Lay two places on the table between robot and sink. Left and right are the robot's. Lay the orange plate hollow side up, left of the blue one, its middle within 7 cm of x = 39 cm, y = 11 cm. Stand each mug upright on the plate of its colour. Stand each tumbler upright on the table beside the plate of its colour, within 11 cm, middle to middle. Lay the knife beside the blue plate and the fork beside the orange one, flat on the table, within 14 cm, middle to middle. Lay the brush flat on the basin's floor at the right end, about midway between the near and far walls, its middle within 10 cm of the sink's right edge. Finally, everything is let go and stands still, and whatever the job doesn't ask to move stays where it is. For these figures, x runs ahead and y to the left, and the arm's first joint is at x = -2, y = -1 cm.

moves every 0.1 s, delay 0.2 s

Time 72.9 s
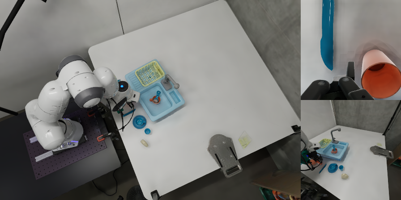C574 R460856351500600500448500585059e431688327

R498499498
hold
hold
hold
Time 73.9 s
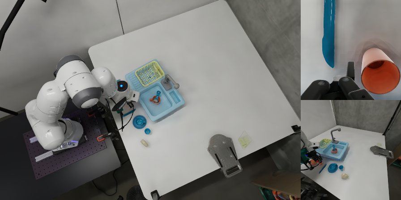C574 R460853350500600500448500585059e430687326

R538434498501494498508
R559460498501494498510
R572484501501494500500
R578503507502495501500
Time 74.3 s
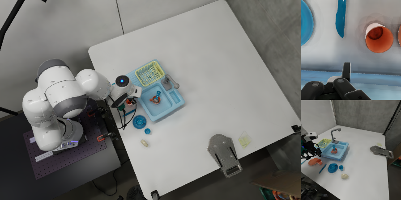C574 R467833351503600501443501582067e420673314

R580514513503495502500
R572520517503496502500
R564522519503497503500
R550521519503498503506
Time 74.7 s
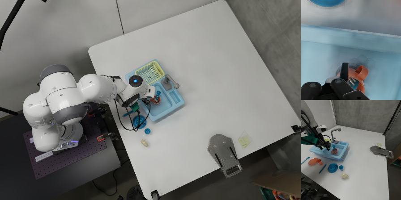C574 R486827348506600501439503579070e422673309

R540518518503498503506
R528515516503499503505
R520512515503500503500
R512510514503500503500
